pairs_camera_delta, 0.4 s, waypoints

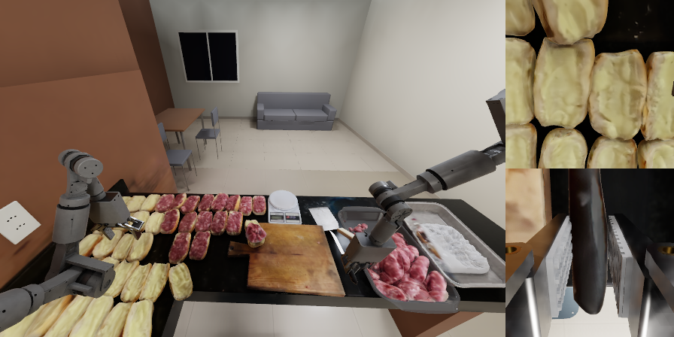R 347 355 606, 0 78 62, 100 2 -3, 19. L -446 242 604, -3 82 57, 100 1 3, 81. Base. Camera 695, 0 -83 -55

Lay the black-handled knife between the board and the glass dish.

R: position x=-1 y=+2 z=-1 grip=-11 | L: position x=+0 y=+1 z=+0 rotation rx=-0.1 ry=+0.0 rz=+0.0 | base forward=+0 left=+0 turn_left=-0.1
